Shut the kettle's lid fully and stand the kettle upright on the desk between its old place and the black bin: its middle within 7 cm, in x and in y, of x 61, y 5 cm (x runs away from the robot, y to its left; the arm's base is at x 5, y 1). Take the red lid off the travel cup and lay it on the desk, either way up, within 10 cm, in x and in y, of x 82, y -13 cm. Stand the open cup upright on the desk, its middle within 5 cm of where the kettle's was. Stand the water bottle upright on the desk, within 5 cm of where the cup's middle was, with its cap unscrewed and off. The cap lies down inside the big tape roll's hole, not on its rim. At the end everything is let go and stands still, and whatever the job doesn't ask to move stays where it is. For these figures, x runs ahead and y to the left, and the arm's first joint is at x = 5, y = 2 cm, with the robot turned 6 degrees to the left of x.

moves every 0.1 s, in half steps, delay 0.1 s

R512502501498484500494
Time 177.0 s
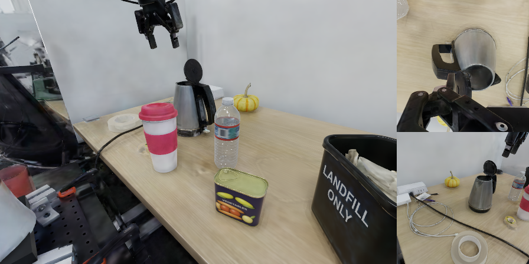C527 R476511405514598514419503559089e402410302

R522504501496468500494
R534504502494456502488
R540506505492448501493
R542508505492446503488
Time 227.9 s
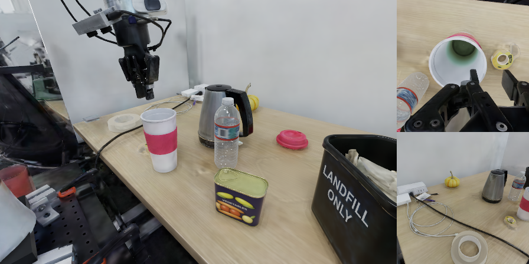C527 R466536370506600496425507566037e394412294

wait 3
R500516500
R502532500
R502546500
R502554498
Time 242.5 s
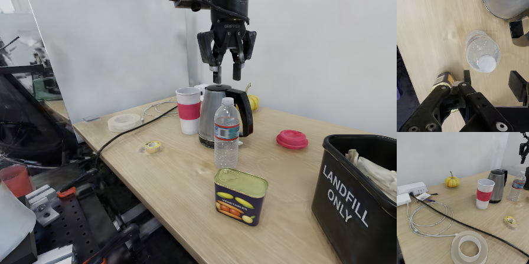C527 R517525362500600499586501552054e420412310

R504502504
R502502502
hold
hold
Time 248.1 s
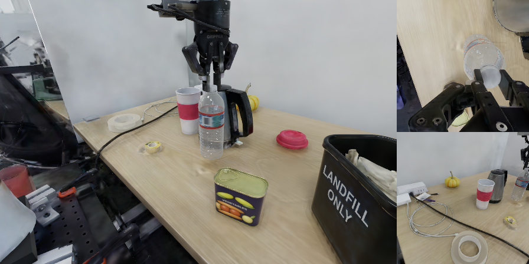C527 R506530363499600500584501554028e414411308

R402480497498506498490
R408478498500506496490
R408476498500506496490
R408476498500506496490
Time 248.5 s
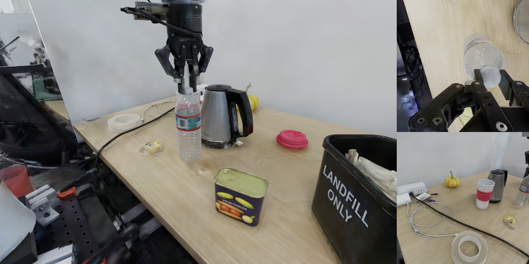C527 R492531363498600499584502554028e405410303

R418478498500506496490
R432486499500506496490
R446494500500506496490
R464502500500506496490
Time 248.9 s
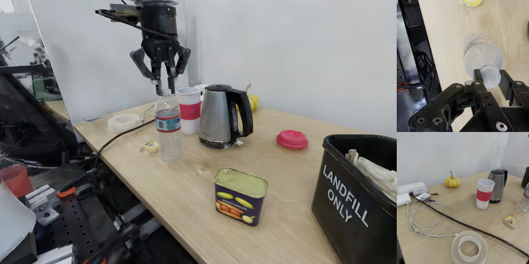C527 R479532363499600499584502554028e397411298

R480508503502506496490
R493510508502506496490
R503508510502506496490
R507504513502506496490
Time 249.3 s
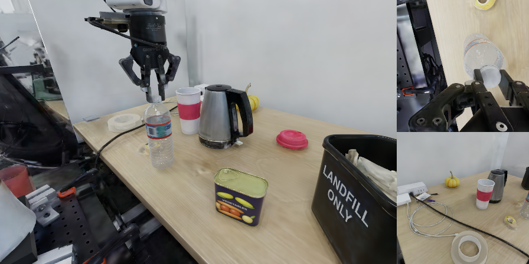C527 R474535362498600499584502554028e394412296

R509498515502506496490
R511500517502506496490
R511502519502506496490
R511506519500506496490
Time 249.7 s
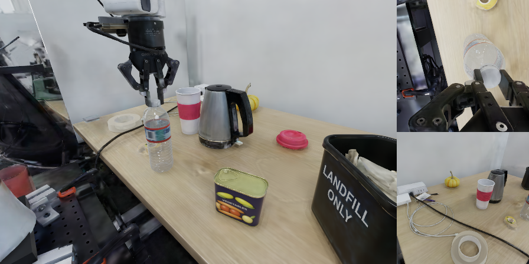C527 R473537361498600499584502554028e394412296

R511506519500506496490
R511504517
R511504515
R511504515
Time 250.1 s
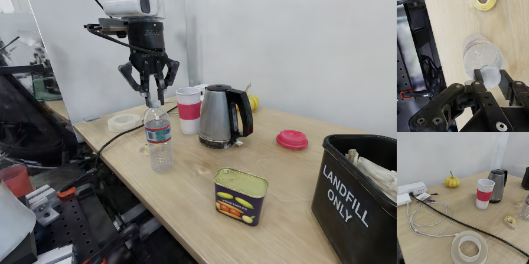C527 R473538362499600500584501554028e394412297

R511504515
R511504515
R509504513
R509504511
R509504509
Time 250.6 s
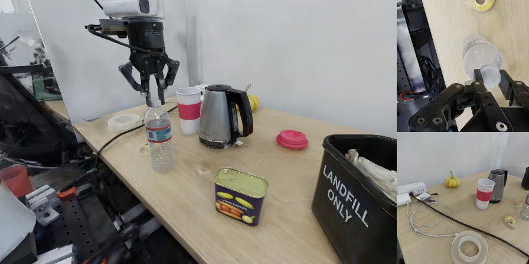C527 R474538362500600500585500552028e394412297

R509504509
R510504507
R502508498
R495512490498500502490
R491516487
R487522483496500504490
R489520485496466504490
R489520485496434504490
R489520485498404504490
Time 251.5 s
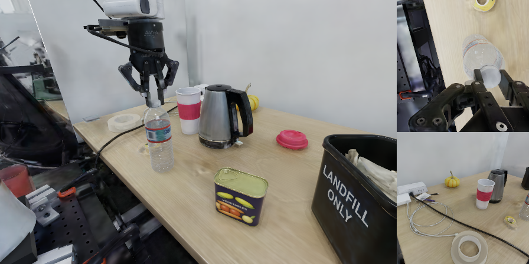C527 R473538362500600500582500558028e395412297

R491520483498390504490
R493520485498384504490
R493520485498382504490
R493520485498382504490
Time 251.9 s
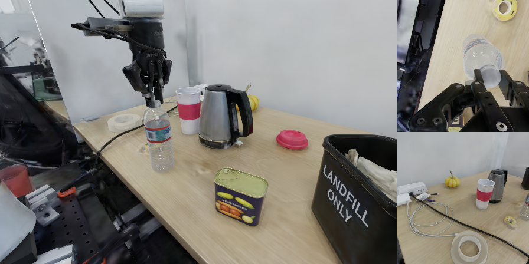C527 R473538362500600500542500591028e396411295

R493520485498382504490
R493520487498380504490
R493520487498380504490
R493520487498380502490
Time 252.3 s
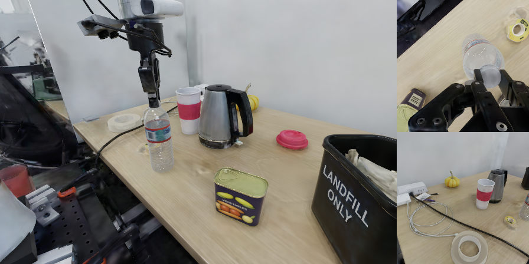C527 R473538363499600500486500599028e399411292

R493520487498380502490
R491520485498380502490
R489520483496380504490
R489520481496380504490
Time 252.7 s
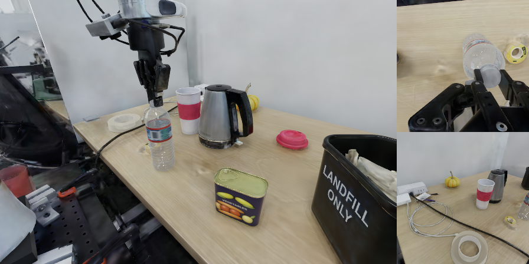C527 R473538364500600501433499574028e401412290

R489520479496380504490
R495514480494400502490
R499508482494420502490
R505500486494434500490
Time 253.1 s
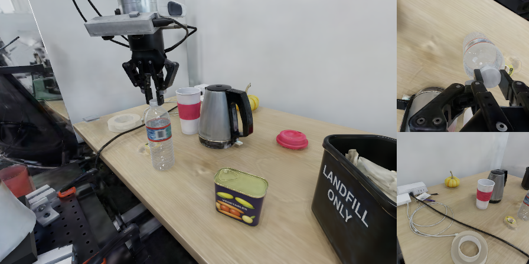C527 R473537364500600502405500530028e404412287

R509494489496440500490
R509478489496454500490
R509460489496464500490
R509444489496478500490
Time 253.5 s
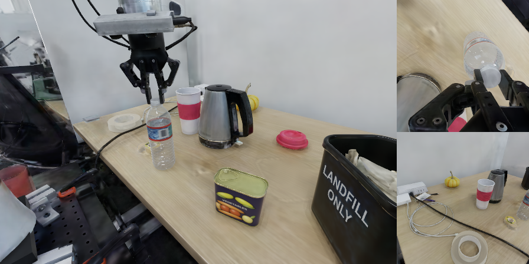C527 R473537365501600502400500504028e404412286

R509430489496486500490
R509440487496490500490
R507456484496492500490
R505474482496492500490
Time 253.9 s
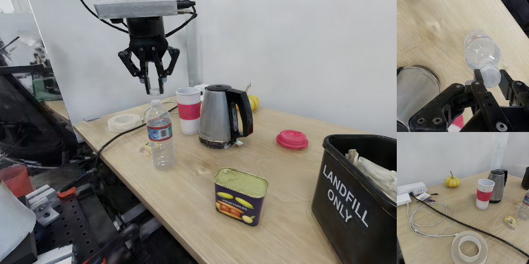C527 R474530366500600502400500499028e403413282

R505484482494494500490
R505488482494494500490
R507488484494494500490
R507488488
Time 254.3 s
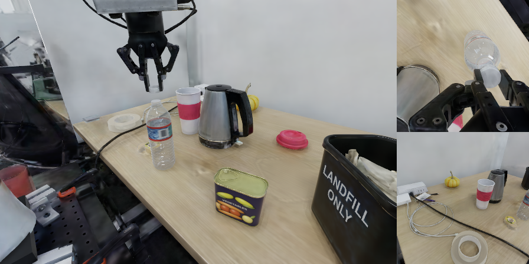C527 R473529365500600501400500498028e402413281

R507490492
R504494494
hold
hold
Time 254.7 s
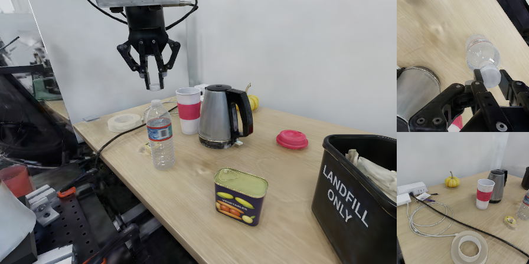C527 R474528363501600500400501496028e402414280

hold
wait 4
R482502525
R465502550
R449504571
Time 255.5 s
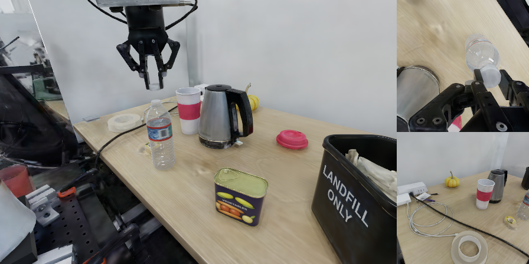C527 R474528364501600500400501495028e402414280

R440506586
R440510592500506502490
R455512577500508502490
R459520577502510500490
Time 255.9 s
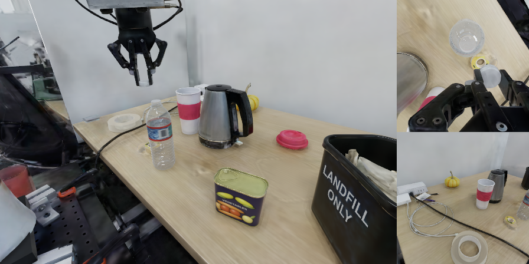C527 R465527374501600499400500493028e404413282

R458526581502512500490
R452530589502512500490
R459528577502510500490
R457534579502514500490
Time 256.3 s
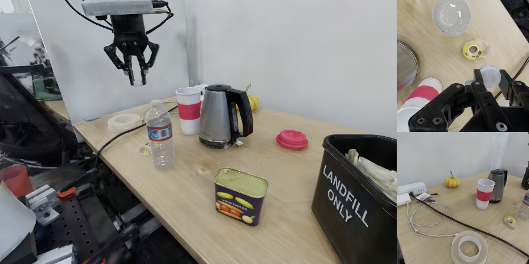C527 R458529383501600499400501495028e406412288

R456540581502518502490
R450546587502520502490
R459542575502518502490
R459548575502518502490
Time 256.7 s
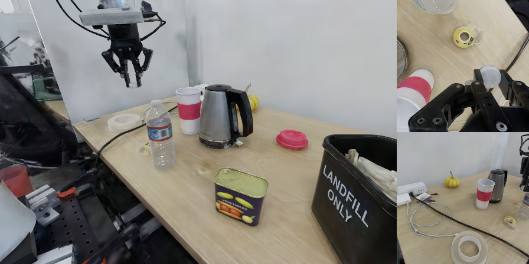C527 R452533392501600499400501499028e408411297

R457554577502520502490
R452558583502522502490
R457552573502518502490
R455554575500518502490
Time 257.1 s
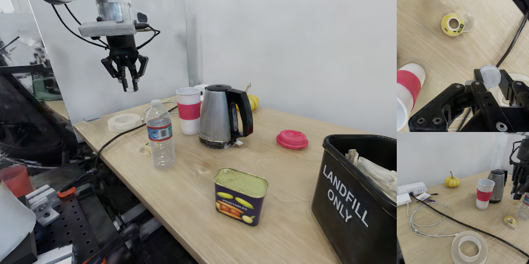C527 R446538401501600499400501505028e410411306

R455558577502520502490
R448562583502522502490
R455554571502518502490
R453558573502518502490
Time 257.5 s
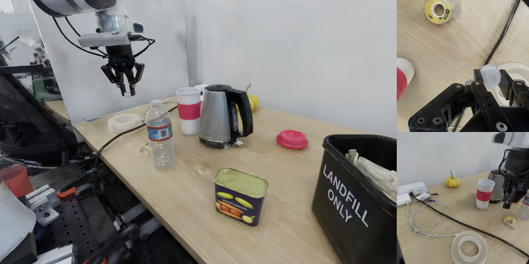C527 R440544410502600499401502511028e411412316

R451558575502520502490
R446562581502522502490
R453556569502518504490
R453560571502518504490
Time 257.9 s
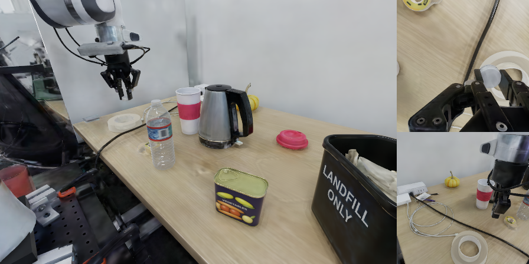C527 R434550418502600499402502518028e412414326

R453560571502518502490
R453558571502518502490
R453556565502518502490
R465546550502514502490
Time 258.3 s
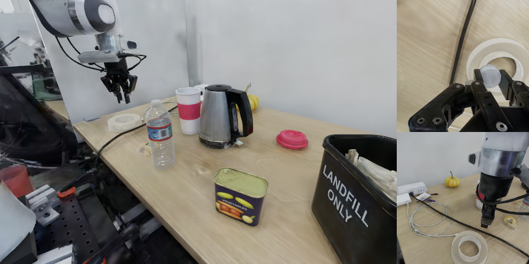C527 R428556427501600499403501523028e412418336

R473542542502512502490
R477536537502512502490
R478534535502512502490
R476532530502510502490
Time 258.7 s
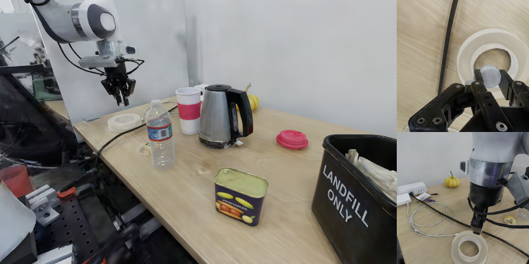C527 R425560432501600499404501527028e412420342

R476530526502510502490
R478530525502510500490
R478528525502510500490
R478528523502508500490
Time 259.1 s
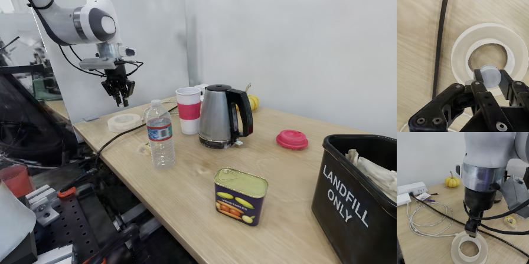C527 R423562435501600499404501529028e412422344

R483526519502508502490
R487524515502506502490
R489522511502506502490
R489520507502506502490
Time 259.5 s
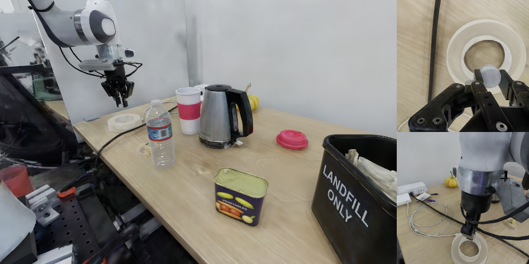C527 R422563437501600499405501530028e412423346

R489518507502506502490
R490518505502506502490
R490516505
R494512504
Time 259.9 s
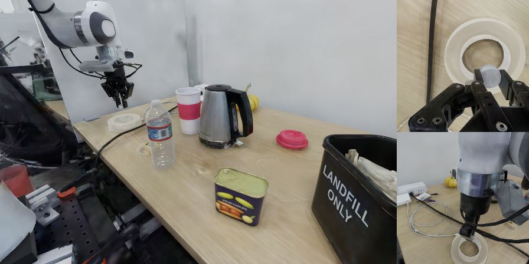C527 R421564437501600499405501531028e412424347

R498506502
hold
R504498500
hold
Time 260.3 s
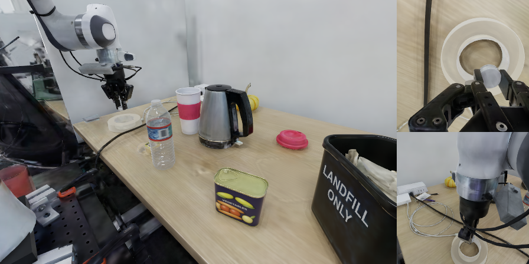C527 R421565438500600499405500532028e412424348

hold
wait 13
R498518496
R498536496
R500554494
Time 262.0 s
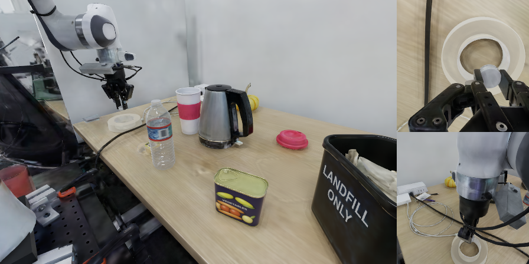C527 R421566438500600499405500532028e413425349

R500568496
R500556500
R502552502
R504544504
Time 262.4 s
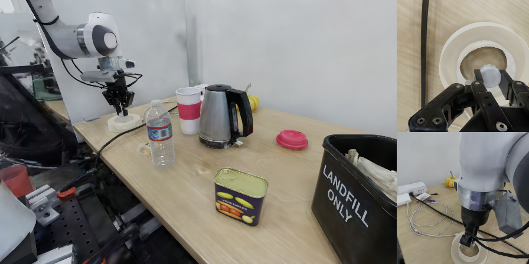C527 R420572436500600499405500532028e413427352

R504532506
R503532508
R503532508
R505532508
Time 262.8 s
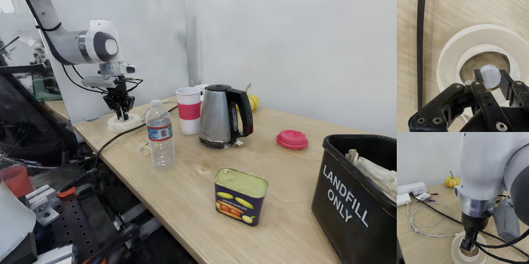C527 R420576436499600499405500532028e413429354

R505526508
R505526510
R505526510
R505528512
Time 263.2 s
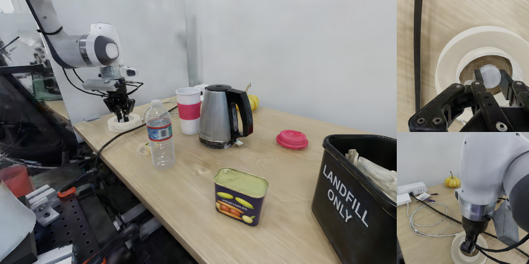C527 R420579435499600499405500532028e414430356

R505530512
R507526513
R507520513
R507514513
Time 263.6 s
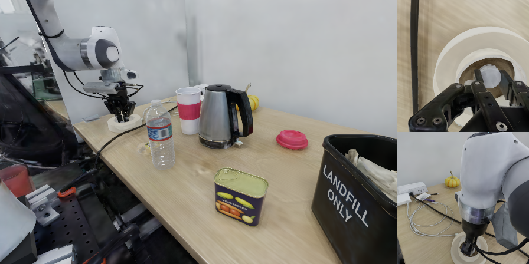C527 R420581435499600499405499532028e414431357

R507512511
R507510511502500496514
R507510509502500496507
R506508506500500498507
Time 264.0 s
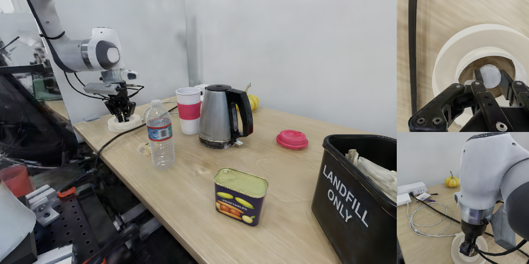C527 R420582436499600499405499532031e414432358

R502506502
hold
hold
hold
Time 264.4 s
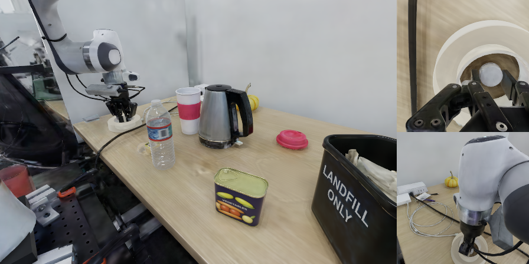C527 R421583437500600500405500532034e414433359

hold
hold
hold
hold
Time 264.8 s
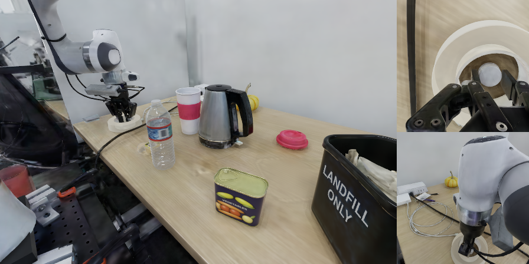C527 R421583437500600500405500532034e414433359

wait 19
R500482500
R500464500
R500448500
R500438500
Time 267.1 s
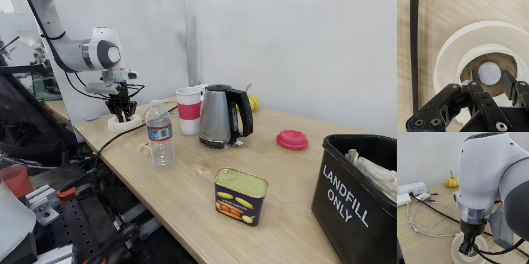C527 R421581437500600499405500533034e414432357

R498428498502500500515
R498422498502500500515
R496412496500500500535
R496402496500500500525
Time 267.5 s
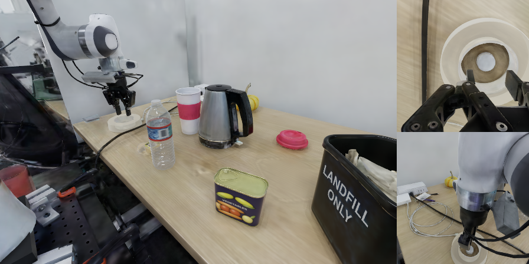C527 R421571437501600499405501533048e413427351

R494402498500500502539
R494406498502500502533
R492438499502500502524
R492468499502498502515
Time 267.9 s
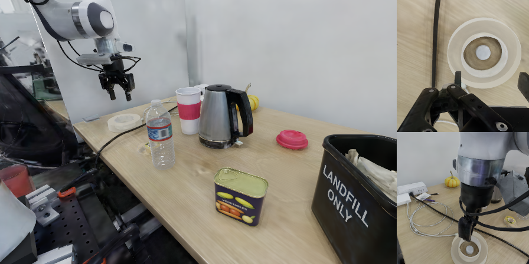C527 R422556437502600499406502533078e412421343

R490492499502498504506
R490506501
R492508503
R491506507
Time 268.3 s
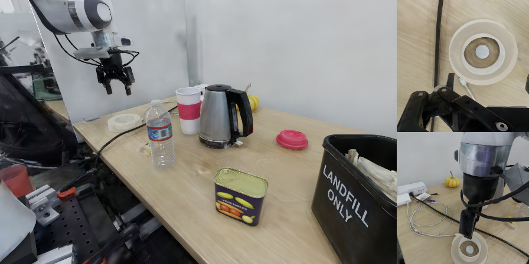C527 R422553436502600499405502533089e411419340

R493504510
R495504510
R499504508
R501504508
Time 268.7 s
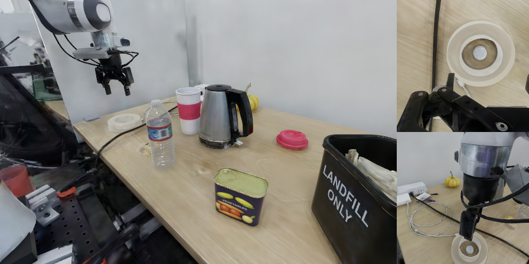C527 R421553436501600499405501532089e411419340

R501504508
R499504508
R500504506
R500502506
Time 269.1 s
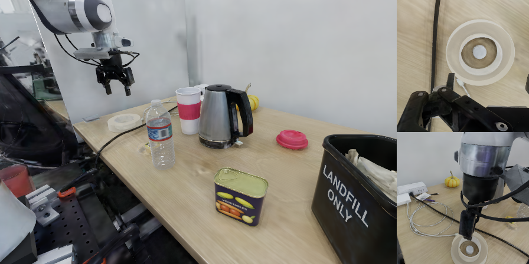C527 R421554436500600500405500532089e412420340

R500500504
hold
hold
hold
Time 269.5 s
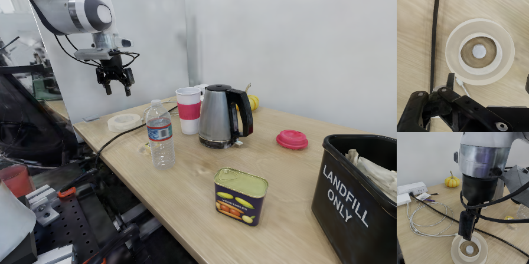C527 R421554437500600500405500532089e412420340

hold
hold
hold
hold
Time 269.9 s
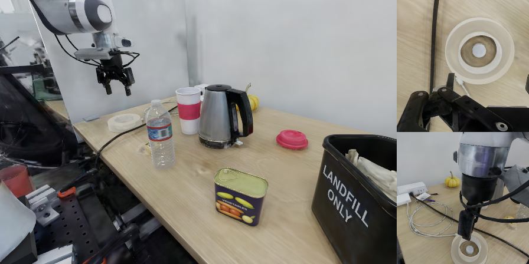C527 R421554437500600500405500532089e412420340

hold
hold
hold
hold
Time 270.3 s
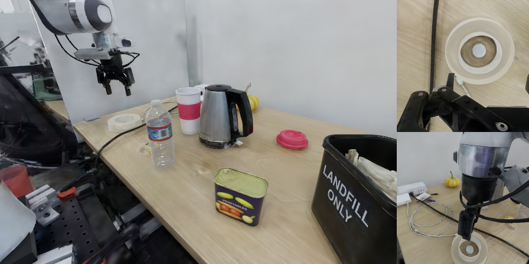C527 R421554437500600500405500532089e412420341

hold
hold
hold
hold
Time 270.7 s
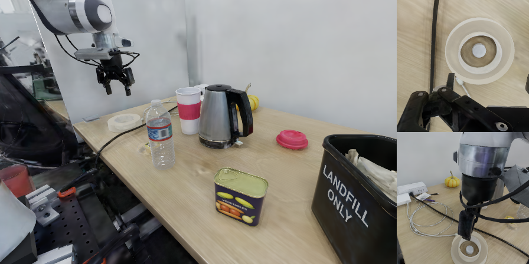C527 R421554437500600500405500532089e412420341

done
